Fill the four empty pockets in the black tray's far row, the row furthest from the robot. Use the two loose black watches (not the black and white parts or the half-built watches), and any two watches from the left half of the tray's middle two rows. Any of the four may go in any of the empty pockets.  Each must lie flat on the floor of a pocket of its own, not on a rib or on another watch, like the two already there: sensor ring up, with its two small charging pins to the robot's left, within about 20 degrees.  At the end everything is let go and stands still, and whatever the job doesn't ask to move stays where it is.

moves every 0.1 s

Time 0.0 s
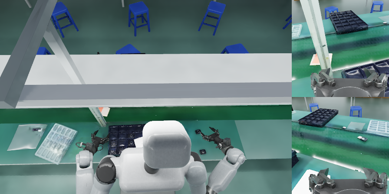C560 R626811356467558575592501539090e594791230 L430809349518558580597503476089e434766204

R502502498499499499500e505497497
R506508494498495495500e518486490
R512517489495489491500e535472483
R517525483492484488500e551456479
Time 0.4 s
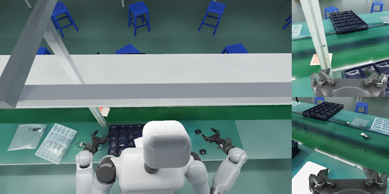C560 R629815353465563570587494549090e603783227 L430809349518558580597503476089e434766204

R519529479491481487500e562441481
R517533475489478487500e567430488
R513536473488476489500e568424501
R509537473488475492500e564423515
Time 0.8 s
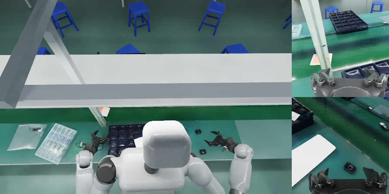C560 R634826345457575550566488574090e628758224 L430809349518558580597503476089e434766204

R505537472488477494500e557428527
R501534473488479497500e548438535
R497530474490482499500e537451538
R498524480492487499500e526465533
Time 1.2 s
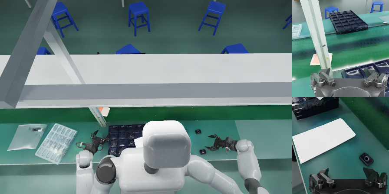C560 R634838336450582528543496590090e645736236 L430809349518558580597503476089e434766204

R498516485494492500500e515480522
R499507494497496500500e506492511
R501502498
hold
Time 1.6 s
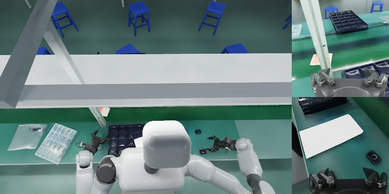C560 R634841334448583522538499592090e648732241 L430809349518558580597503476089e433765204

hold
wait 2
R502502495500495499465 L502503497497508501460
R503505491500490498465 L504505494495517501460
R504508487499486495476 L502508492493523503465
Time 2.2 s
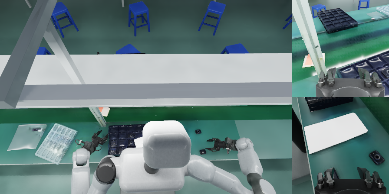C560 R635842331449584517529498596060e649731243 L433810347531561573591503459054e423761208

R505510484499483493493 L501511490491526505484e434464527
R503512485499482495500 L502512489492528506494e435461533
R501514486498482496500 L503513487492529506500
R501515488498484497500 L503515486493529506500
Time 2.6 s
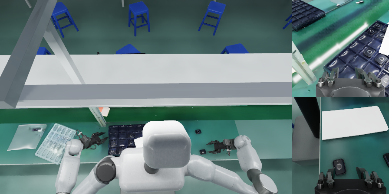C560 R636847325453588503503498600056e651729248 L436814343552571547565502424044e398748221

R500514491498486498500 L503516487495530506500
R500512492498489499500 L504525486495530506500
R500510495499490499500 L505531486496530506500
R500506498500495499500 L504533487497527506500
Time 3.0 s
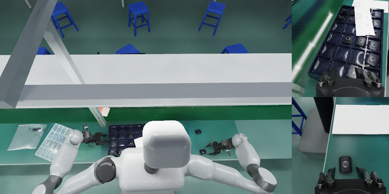C560 R636852321455589494488500599056e653728254 L439824337560578518526502403044e384739241

R499501501 L503532489498524506500
L502527491498519504500
L501522493499514503500
L500512496499507502500
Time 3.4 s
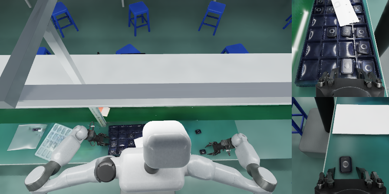C560 R636852321455589494487500599056e653728255 L440834334558581501501501400044e377731257

L499504498
hold
hold
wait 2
L510505500
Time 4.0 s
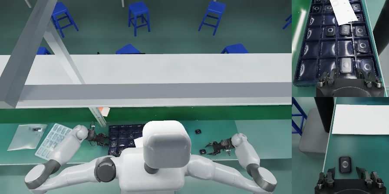C560 R636852321455589494487500599056e653729255 L440835334558582501500501400044e377730260

L520511499
R492506499 L518513496
R485512499500499500500 L511513494
R485514496 L504511495
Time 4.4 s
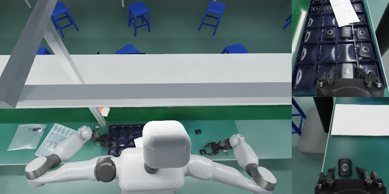C560 R633855321455589495487500599056e653729256 L446839334558582501500501400044e375726268

R491513498 L501509497
R496511498 L500507498
R500510499 L499506498
R501509499 L499506498
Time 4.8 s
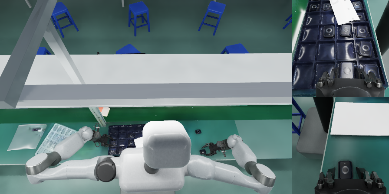C560 R631859321455589494487500599056e654728259 L446841334558582501500501400044e375724271

R500507499 L499506498
R500504499499499500475 L500504498500500500487
R500501499499499500475 L500502498500500500487
R500500500500499500483 L500501499500500500492
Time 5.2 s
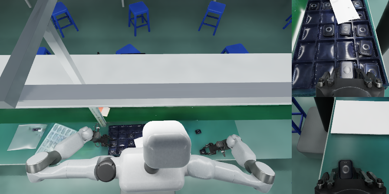C560 R631861321455589493486500599039e655728261 L446842334558582501500501400039e375723273

R500500500500500500493 L500501498500500500493
R500500500500500501493 L500501498500500500493
R500500500500500501493 L500501498500500500493
hold
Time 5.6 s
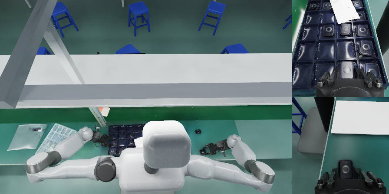C560 R631861321455589493486500599039e655728261 L446842334558581501500502400039e375724272

hold
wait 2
R500493500 L500494499
R500486500 L500487499
R487478506 L503478507
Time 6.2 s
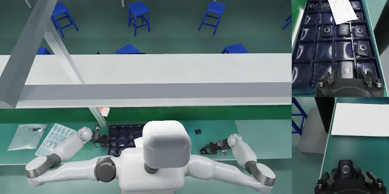C560 R631857321455589493486501599039e654728259 L446840332557582500500500400039e375725268

R475472509 L505474511
R456471517501499502490 L510478524503499499490
R445475522501498503490 L515484535504498499490
R438478524501497503490 L517490539505498499490
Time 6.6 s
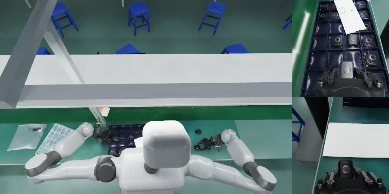C560 R613847328453588493486500599039e654728257 L451832342559581504502504400039e375723273

R437479526501497502490 L517496539505497498490
R436480525501498502490 L517500535504498499490
R436481524501498502504 L515502534504498500490
R436481522501497502500 L514501532503499500490
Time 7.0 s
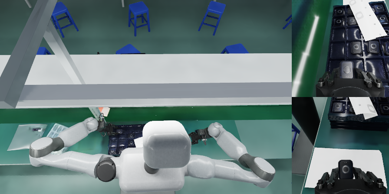C560 R588839338451587494486499599039e655727269 L458832357560580511506509401039e377715292

R436481521501497501490 L512502527502500501490
R436481520 L508506521
R435480518500498500504 L506510515
R436482517 L502507508
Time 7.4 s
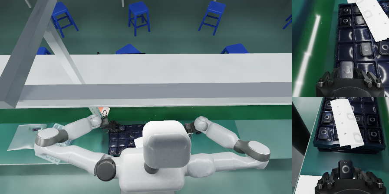C560 R562832347450587495488499599039e655722291 L461836363559580512505510401039e380714303

R435484517500498499490 L501500505
R435489516501498498490 L501498504
R434493515501498498504 L501497504
R433499514501499499500 L501497504
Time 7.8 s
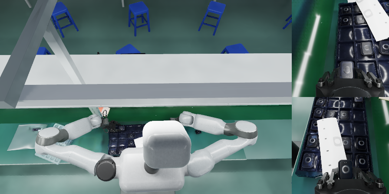C560 R537827356452588498490497599039e645717319 L461836364559580512506510401039e380714303

R433502514501500500490 L501497504
R434507513501500499490 L500498503
R433510514502501499504e446505561 L500498502
R436512512501501500500e444504554
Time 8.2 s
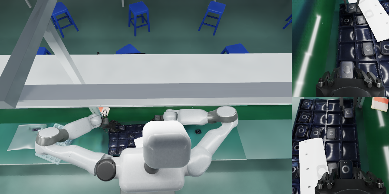C560 R511829364453588503495494600039e627719342 L461835364559580512506511401039e380714303

R444513510501500499490
R457514508
R465515504501500500504e461502524
R482511502e476496514
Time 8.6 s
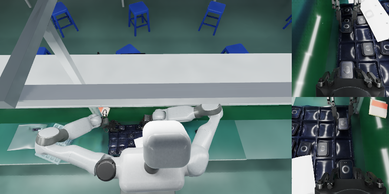C560 R495835367453588505497493600039e611721354 L461835364559580512506511401039e380713303

R495504498500499499490
hold
R500500500500500500504
hold
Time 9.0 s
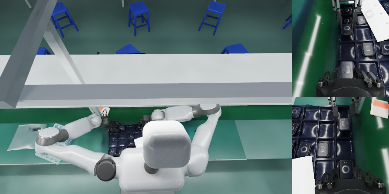C560 R494835367454588505496493600039e608721355 L461835364559580512506511401039e381714304

R500507501500499500490 L501507500
R500514502 L503513500
R501515499499500500504 L501515498
R500512497e488492506 L500512499
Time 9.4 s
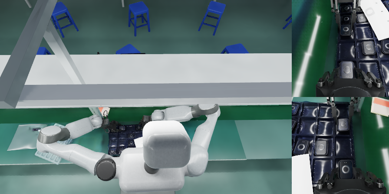C560 R494839368453588504496493600039e607722356 L462839364559580512506511401039e381715306

R500510498499500500490e486488507 L499510500
R502508501 L500509500
R500505500501499500514 L499506500500500501514
R499502499500500500505 L500504499500500501505
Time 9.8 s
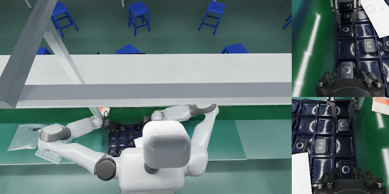C560 R494842368453588505496493600043e604719357 L461842365559580512506511401043e382715308

R500502498e494494502 L500502500
R500502498e495494502 L500502499
L500501499
L500502498
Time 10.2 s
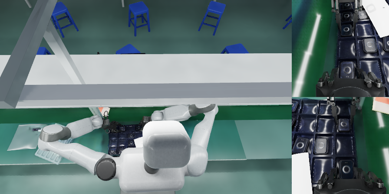C560 R494842368454588504496493600044e603718358 L461842365558580513506511401044e382715308

hold
hold
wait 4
R500493500 L500493500
R500486500 L500486500
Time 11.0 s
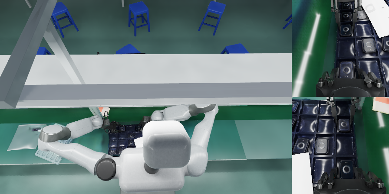C560 R495841367454589504496494600043e604717357 L461841364558580512506511401044e382715307

R511476499500500502500 L502478496
R523470499501500504500e529473482 L505474491500501501500
R544474498501501506512e547474468 L513481476500504502500
R558479496500502506512 L520488464500506503500
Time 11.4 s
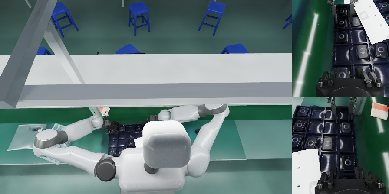C560 R506831365448585503495493600050e616709349 L464833358556582510502511401044e380713301

R567487496499504506509 L524495456495507504500
R566489498500503506500 L527497459493508504500
R569496501500503504500 L523501464494507504500
R568499504500504502500 L519505466496505504500
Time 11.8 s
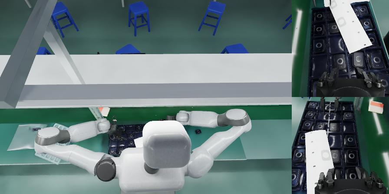C560 R532828362442581502496494600055e638707328 L473834343550586499492503400044e381712304

R569504508500504499500 L514505472498504503500
R568507511501503498500e528511450 L512504476498504502500
R567511514502502496500e522513458 L506503487
R566513514502502495500 L503501495
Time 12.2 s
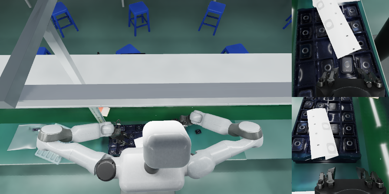C560 R559832365446584503496494600055e649710310 L477835335548588495488501401044e382712308

R565515512501501495500
R566516511501501495500
R567517507500500495500
R566518504499499496500
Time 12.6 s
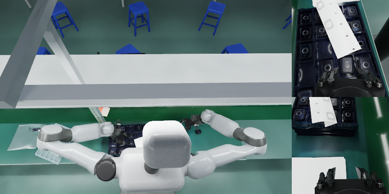C560 R584839368451587502494494600055e652712303 L477835335548588495488501401044e382712308

R566519502499498497500
R567520499498498497500
R567521495497498497500
R567521494497497497500e498507509
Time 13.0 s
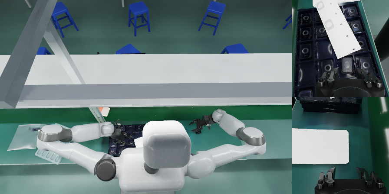C560 R610846368453588498488496599055e652714304 L477835335548588495488501401044e382712308

R562520493497497497500e497508512
R556519494497498497500
R544515494497498498500
R536512495498498498500
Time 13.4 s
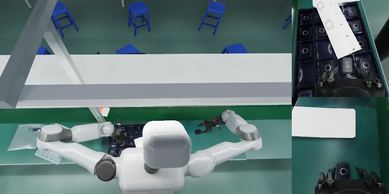C560 R630852366455589494485499599055e650717310 L477835335548588495488501401044e382712308

R520508497
R507504498
hold
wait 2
L504505500500499500500
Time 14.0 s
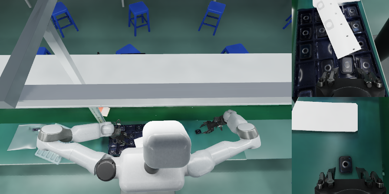C560 R633853366456589493484500599055e649717311 L477836335548588495489501401044e383712309

L509511499
R493505499500498500500 L506513498
R485510498500497500500 L503511498
R486512498 L501509500
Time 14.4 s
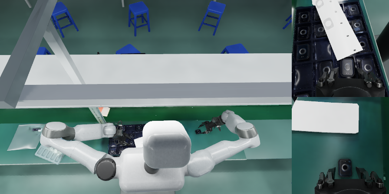C560 R630856366456589492482500598055e649718313 L480840335548588495489501401044e385714313

R492512498e499510503 L500507500
R497512498e500511501 L499506501
R500511498 L500506500
R502510498 L500505500
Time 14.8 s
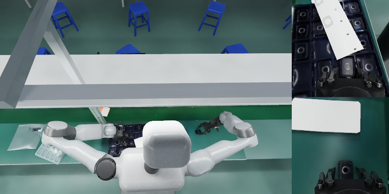C560 R628860365456589492482500598055e648721314 L480842335548588495489501401044e385715315

R501507499 L500504500
R500504500500499500476 L499503500500500500488
R500501500500499500476 L499501500500500500488
R500500501500500500484e501503497 L499501501500500501492
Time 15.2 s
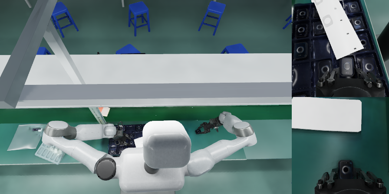C560 R628861365456589491481500598039e647722315 L480843335548588495489500401039e386716315

R501500500500500500493 L499501501501500501493
R502500499500500500493 L499500501501500500493
R502500499500500500493 L499500500500500500493
hold
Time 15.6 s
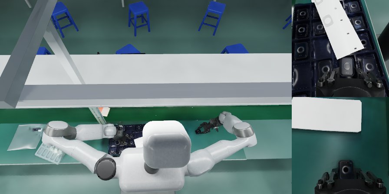C560 R628861365456589491481500598039e648722315 L480843335548588496489501401039e385716315

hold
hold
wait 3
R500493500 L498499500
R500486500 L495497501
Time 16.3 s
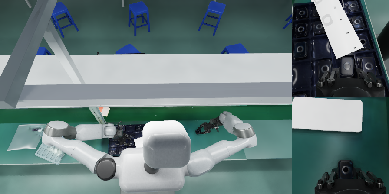C560 R628860364456589491480501598039e649722313 L479843334547588495489500401039e385715315

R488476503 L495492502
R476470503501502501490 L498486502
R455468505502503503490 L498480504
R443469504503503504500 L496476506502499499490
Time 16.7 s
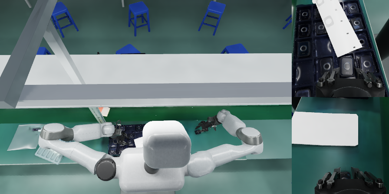C560 R617850364456589492484501599030e652718304 L476837336547588495490500401039e383713309

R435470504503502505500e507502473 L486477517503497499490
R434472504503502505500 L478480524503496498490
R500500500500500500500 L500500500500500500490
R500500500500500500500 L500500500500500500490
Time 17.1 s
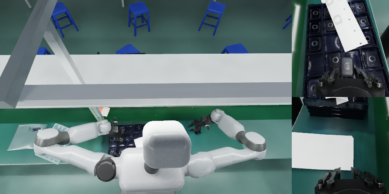C560 R604844365453588495486499599029e654719298 L472833339547588498492502400039e380712302

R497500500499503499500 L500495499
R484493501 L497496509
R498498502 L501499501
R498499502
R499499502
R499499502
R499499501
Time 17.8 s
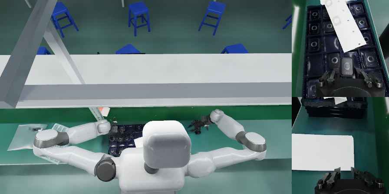C560 R602843364452588495487499599029e654719298 L471832340548588498492502400039e379712300

R514503499500499499526 L486498512502498499490
R528506497500498498526 L472497523503497498490
R545509497499498495518 L456500535505494499490
R553509496498498493505 L448501541507493500490
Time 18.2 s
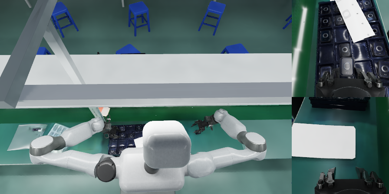C560 R614845364456590493484499599054e654719298 L459831350550587506497508400039e377714292

R549513499499499495500 L450503540507493501490
R541517501500499498500 L455505537506493502490
R532518499 L467510527503495502490
R525517499499499499500 L476514520502496501490
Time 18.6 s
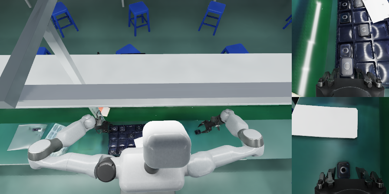C560 R629850366458591494482499598054e652719303 L443834363547587516505516401039e376716287

R513510498 L488510509
R506506496 L495505502
R501502498
R501501498
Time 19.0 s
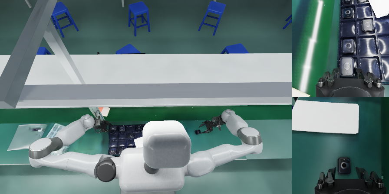C560 R631852366459591493482499598054e651720305 L441836364547587517506516401039e376716289

R501501498
R500501498
R500501498
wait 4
R494507498
R488514496500499500500
R489516495 L500506498
R494514496 L500513497499500501490
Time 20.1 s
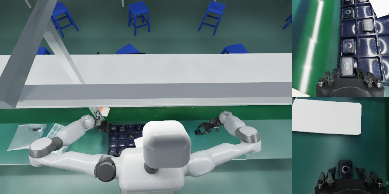C560 R628857364459591492481499598054e651720308 L441837364547587517506516401039e377716290

R498512498 L500514497
R500511500 L499511498
R500509501 L499509498
R500507500 L499508499
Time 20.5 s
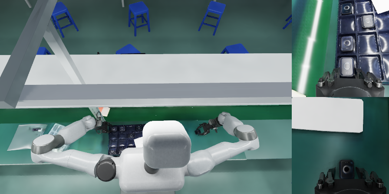C560 R627861364459591492481500598054e650722310 L441841364546587516506515401039e377715294

R500503501500500500477 L499506499500500500514
R500501501500500500477 L499503499500500500505
R500501502500500500483
R500500502500500500493e501504497 L500501498
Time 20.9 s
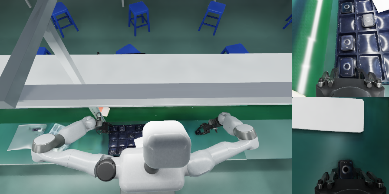C560 R627861364459591491480500598039e649722311 L441842364546587516506515401044e378715295

R500500501500500499493e501504497
R500500501500501500493
hold
hold
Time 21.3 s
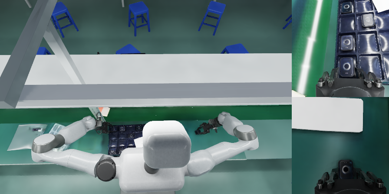C560 R627861364459591492481500598039e650722311 L441842364546587516506515401044e378715295

hold
hold
hold
hold
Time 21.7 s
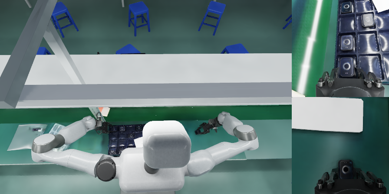C560 R627861364459591492481500598039e650722310 L441842364546587516506515401043e377716294

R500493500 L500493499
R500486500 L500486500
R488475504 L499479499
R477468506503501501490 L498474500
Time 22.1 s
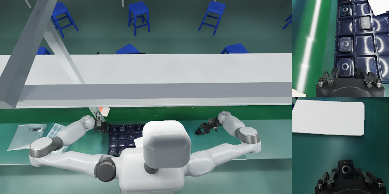C560 R625856362460591490481502598037e651721305 L440837362546588515505514401043e376717288

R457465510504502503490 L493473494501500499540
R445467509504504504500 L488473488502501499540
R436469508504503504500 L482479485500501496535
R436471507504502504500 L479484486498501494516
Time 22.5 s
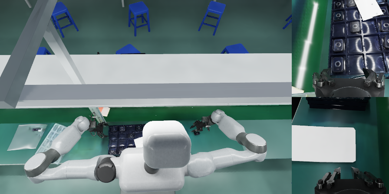C560 R604844364457590496486498599029e654720296 L435828354549586511503512401085e375724271

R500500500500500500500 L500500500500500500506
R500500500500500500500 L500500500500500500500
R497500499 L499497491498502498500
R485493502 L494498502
